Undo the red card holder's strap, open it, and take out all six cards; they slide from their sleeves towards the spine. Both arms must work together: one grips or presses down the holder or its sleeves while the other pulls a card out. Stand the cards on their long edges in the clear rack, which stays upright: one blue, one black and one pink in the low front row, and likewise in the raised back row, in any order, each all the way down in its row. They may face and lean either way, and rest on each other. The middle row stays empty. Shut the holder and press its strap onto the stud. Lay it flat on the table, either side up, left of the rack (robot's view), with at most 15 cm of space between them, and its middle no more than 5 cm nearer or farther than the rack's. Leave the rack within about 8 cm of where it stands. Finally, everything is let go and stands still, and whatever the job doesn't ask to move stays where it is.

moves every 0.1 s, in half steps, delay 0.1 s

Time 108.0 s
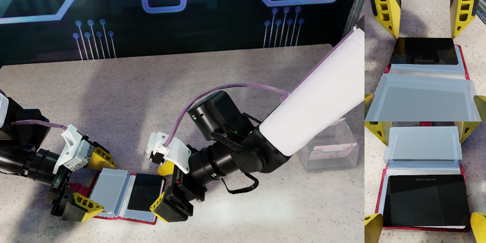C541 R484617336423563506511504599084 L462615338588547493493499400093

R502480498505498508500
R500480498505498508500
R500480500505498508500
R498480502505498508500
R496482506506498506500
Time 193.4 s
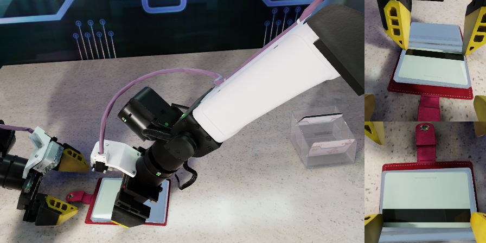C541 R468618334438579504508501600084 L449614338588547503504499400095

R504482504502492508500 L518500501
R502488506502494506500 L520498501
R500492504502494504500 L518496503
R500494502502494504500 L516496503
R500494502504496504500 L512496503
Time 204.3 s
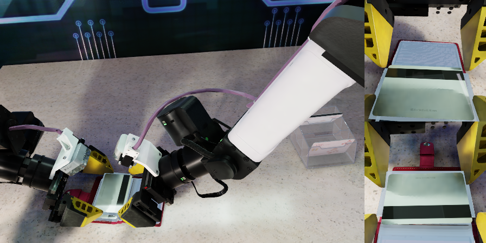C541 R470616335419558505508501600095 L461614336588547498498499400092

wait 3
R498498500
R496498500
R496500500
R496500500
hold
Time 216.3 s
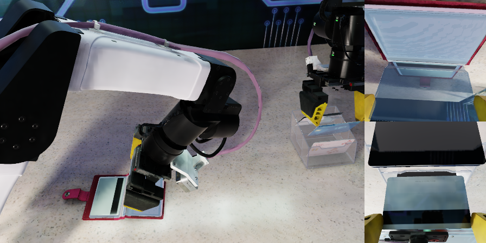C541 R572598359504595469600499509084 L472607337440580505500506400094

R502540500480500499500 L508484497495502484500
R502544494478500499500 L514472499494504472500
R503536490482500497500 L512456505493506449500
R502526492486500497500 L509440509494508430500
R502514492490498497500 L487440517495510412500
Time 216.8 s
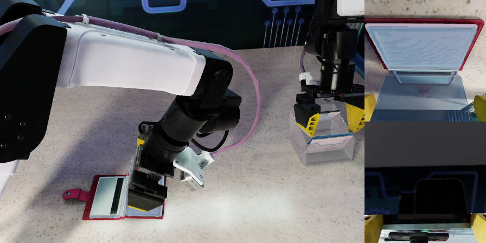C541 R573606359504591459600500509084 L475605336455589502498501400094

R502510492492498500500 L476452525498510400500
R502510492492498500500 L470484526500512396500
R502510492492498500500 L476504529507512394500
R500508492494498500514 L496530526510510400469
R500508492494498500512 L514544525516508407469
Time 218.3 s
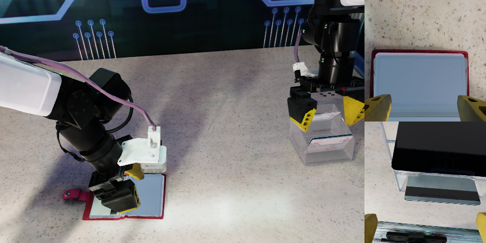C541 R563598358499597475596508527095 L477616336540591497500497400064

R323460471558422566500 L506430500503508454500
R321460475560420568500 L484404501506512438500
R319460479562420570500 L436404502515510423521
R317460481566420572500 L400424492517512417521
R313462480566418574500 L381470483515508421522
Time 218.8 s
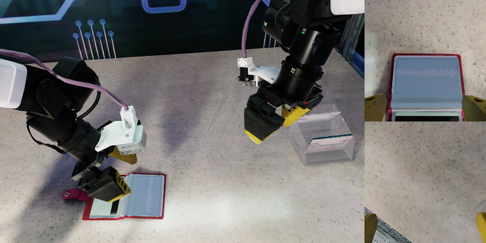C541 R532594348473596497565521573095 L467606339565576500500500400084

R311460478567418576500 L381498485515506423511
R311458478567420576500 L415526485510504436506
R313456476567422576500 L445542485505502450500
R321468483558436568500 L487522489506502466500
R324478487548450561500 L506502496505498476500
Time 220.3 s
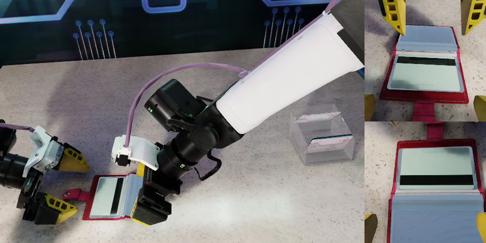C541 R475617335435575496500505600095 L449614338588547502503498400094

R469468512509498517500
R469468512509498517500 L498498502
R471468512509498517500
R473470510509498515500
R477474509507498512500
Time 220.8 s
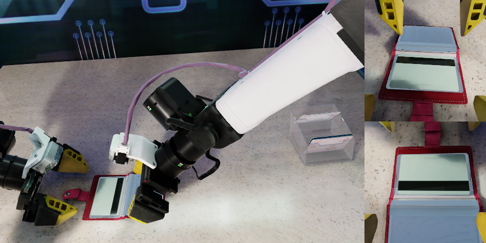C541 R473616336433574498500503600095 L449614337588547502504498400094

R486480505503500508500
R492488502
R498492500
R500494498
R500496498
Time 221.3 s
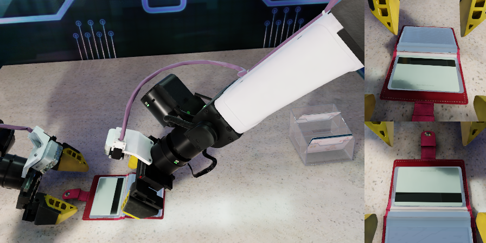C541 R471614337430571499500501600095 L449614338588547503504499400094

R500496498
R500496498
R500496498
R500496498
R500496498
R500496498
R500496498
R500496498
R502506498498500494500
R502516498499502486500
R492528500499504478500
R490544501498506468500
R490560503498506466500
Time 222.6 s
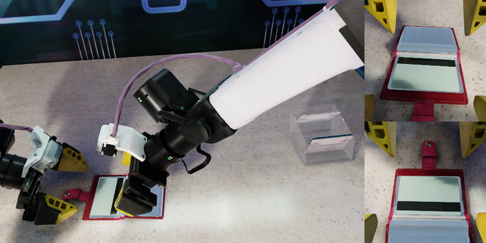C541 R466610337430571500499499600095 L449614338588547503504499400095

R496576504496508464500
R512578503496508470500
R516568503495506476500
R522558503497506480500
R520550505497506482500
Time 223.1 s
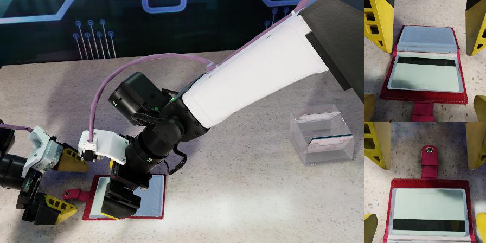C541 R462614337435576499499500600095 L449614338588547503504499400095

R520548505499506484500
R520548503497504484500
R522548503497504484500
R520548503497504484500
R520542501499504484500
R516526503501504490500
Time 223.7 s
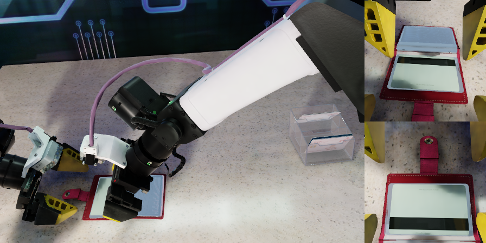C541 R463618337439579499500501600095 L449614338588547503504499400095

R508508502
hold
hold
hold
hold
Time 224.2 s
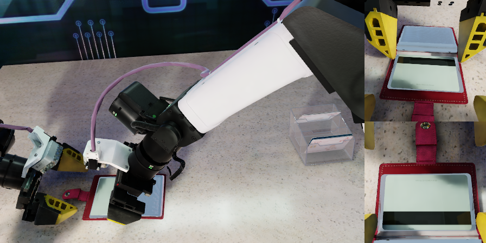C541 R465620337441581501502500600095 L449614338588547503504499400095

R502502498
hold
R502502498
R504504498
R504504498
R502504498
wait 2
R500500500498500500495
R502500500498500500495
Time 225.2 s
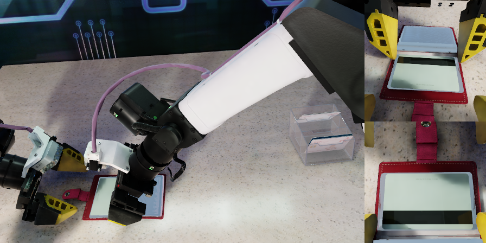C541 R465620337441581501502500600093 L449614338588547503504499400095

R502500498498500500494
R500500498498498500494
R500500496498498500494
R500500496498498500494
R500500496498498500494
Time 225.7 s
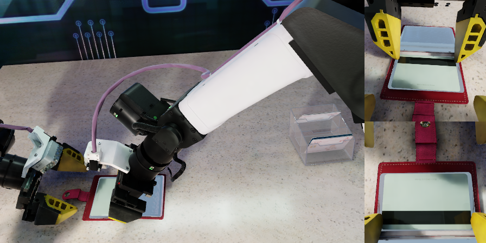C541 R465620337441581501502500600084 L449614338588547503504499400095

R500500496498498500495
R500500496498498500495
R500500496498498500507
hold
hold
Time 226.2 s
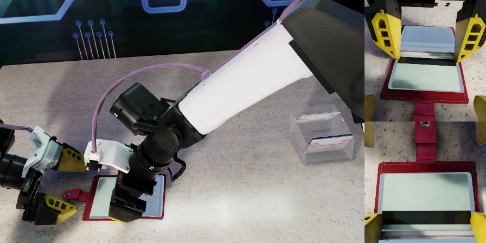C541 R465620337441581501501500600084 L449614338588547503504499400095

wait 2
R498494498500500502500 L500500502
R496490498500498506500 L500500504
R500482498499498510500 L502502506502498500500
R502476498499500514500 L503502508502496500500
R508472498501500514500 L507502510502492500500
R514470499501500510500 L513502511502488498500
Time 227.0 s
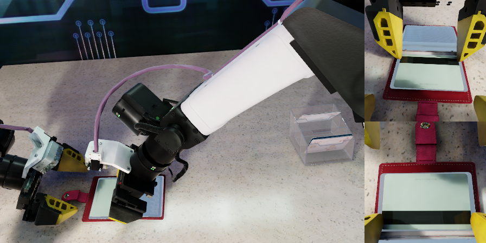C541 R465620336438579499500502600084 L449614338588547504506498400095

R512468503502502508500 L515500509502488498500
R509470509504502506500 L519498509502490498500
R505470510506504506500 L520496507502494496500
R503470512506504506500 L516494505502496496500
R501470512506504506500 L512494505502498494500
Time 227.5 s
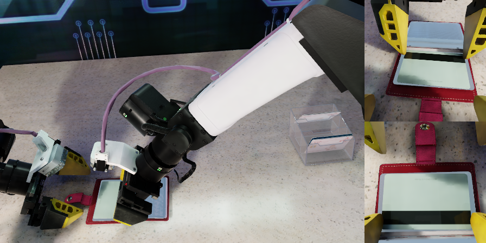C541 R467620335438578497499504600084 L451615337587549509511498401095

R499470512506504506500 L510494507502498494500
R499470512506504506500 L510494507504500494500
R499470512506504506500 L510492507504500494500
R499472512506504506500 L510492507504502494500
R497478512506504504500 L510492507504502494500
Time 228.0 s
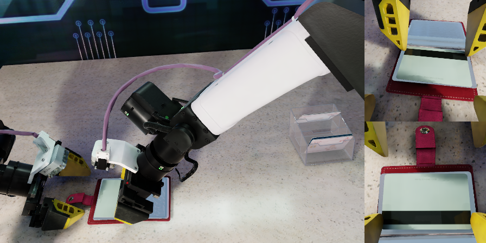C541 R467617335437577498500503600084 L451615337587549510512498401095

R498490508 L508492504
R498498506 L504494504
R498500506 L502496504
R498500506
R498500506
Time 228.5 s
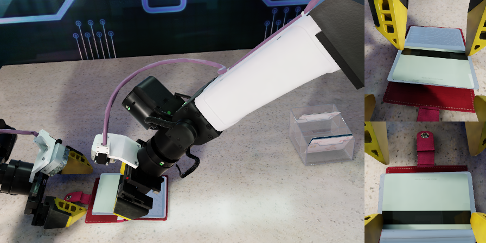C541 R467616336436577499500502600084 L452614337588547510512499401095

R498500506
R498500504
R498500504
hold
hold
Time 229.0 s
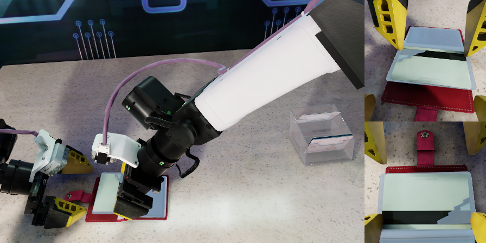C541 R467616336436577500501502600084 L452614337588546510512499401095

hold
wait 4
L500502500500498502500
L500502498500496502500
L502504496500494502500
L508504495
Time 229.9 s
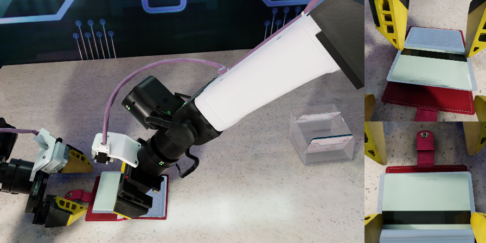C541 R467616337436577501502501600084 L452614338588546511513500401095

L516504493
L522504493
L522504493
L518502493
R494496500 L516502493
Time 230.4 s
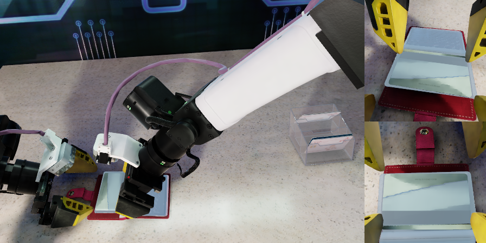C541 R468616337437578501502500600084 L455614338587548513514500401095

R490494497 L510502499
R488492497 L508502500
R488492497500498506500 L510502499
R488492497500498506500 L512502499500502498500
R490492497 L514506493500508500500
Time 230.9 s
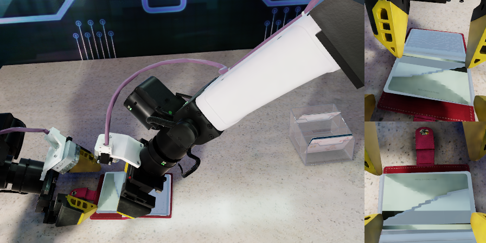C541 R469617337438578501503500600084 L457614338588547512515498401095

R490494497 L517508487500512500500
R494496498 L515508487500516502500
R504504496 L511508487498520502500
R510510497498500494500 L507508490498518502500
R512510499498500492500 L504510492496516502500
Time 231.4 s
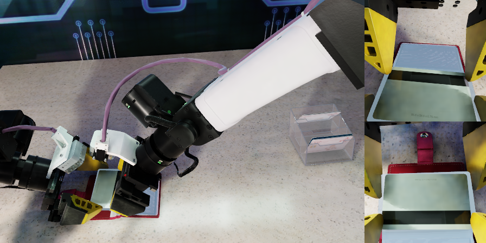C541 R466615337433575501502500600084 L460614338588547505506500400095

R512510499498500492500 L500510494498510500500
R512510499498500492500 L500510496498506500500
R512510499498500494500 L498508494
R510510499498500494500 L498508496
R510508499498500494500 L498508496
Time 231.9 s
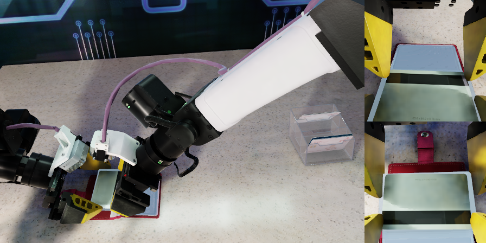C541 R466615337434575501502500600084 L460614338588547502502500400095

R510508499498500494500 L498508496
R508506500 L498506496
R506506500 L498504498
R504506498
R502506498
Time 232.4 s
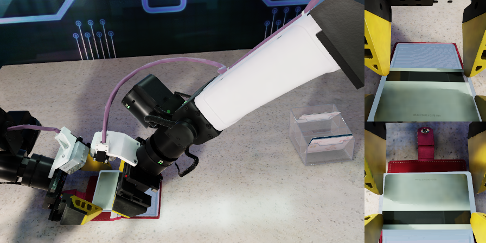C541 R467615337435576500501501600084 L460615338589547501501500400095

R504506498
R504504500
R504504500
R502504500
R502504498
R502504498
R502504500
R502504500
R502504500
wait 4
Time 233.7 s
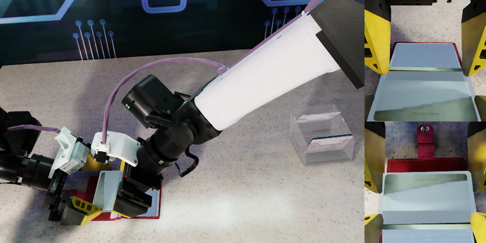C541 R467615337436577500501501600084 L460615337589547501501500400095

L500500498498500500495
L500500498498500500495
L500500500498500502494
L500500500500500500494
L500500502500500500495
L500500502500500500495
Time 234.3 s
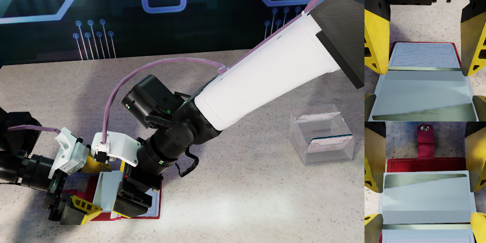C541 R467615337436577500501501600084 L460615337589547500501499400091

L500500502500500500507
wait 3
R504500500
R510500499
R522500497500498502500
R534500496
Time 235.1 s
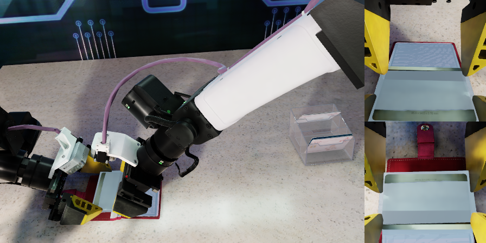C541 R467615337436577500501501600084 L460615337589547500501499400091

R554498495
R570496494
R572492494
R564486496
R544480497
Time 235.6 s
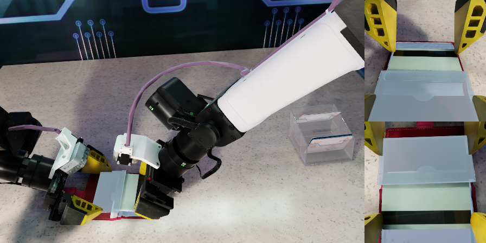C541 R479618337438578500503502600084 L460615337588547500501499400091

R524474497502496506500
R506470496503496508500
R498468496503496510500
R494468498503496510500
R494466498503496512500
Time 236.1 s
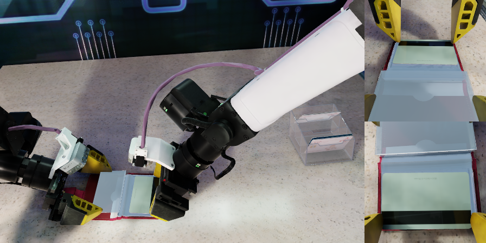C541 R483619337440580500503503600084 L460615337588547500501499400091

R492466500505496512500
R492466500505496512500
R492468502503496510500
R492478502503496508500
R496490502
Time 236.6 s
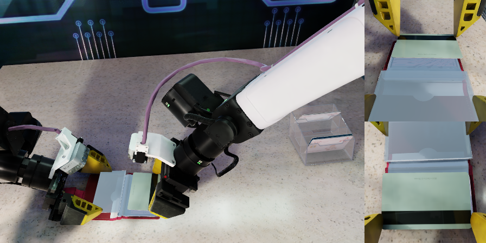C541 R483616336437578500502502600084 L460615337588547500501499400091

R496498502
R498498502
R498498504
R498498504
R498500504
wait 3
